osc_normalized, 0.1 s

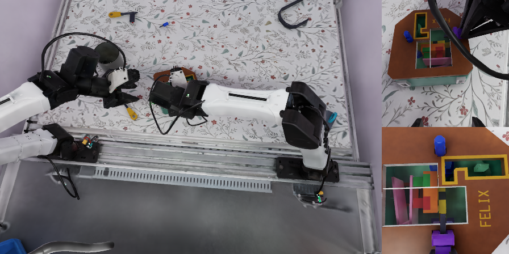R 184 34 83, 47 15 -87, 31 -95 0, 11. L 177 181 132, 22 -71 -66, -96 -27 -3, 41. Camera -154 -21 854, 31 2 -95, 8 -100 1

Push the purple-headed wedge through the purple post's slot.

[0.001, 0.000, 0.006, 0.000, 0.000, 0.000, 0.23, 0.000, 0.000, 0.000, 0.000, 0.000, 0.000, 0.14]
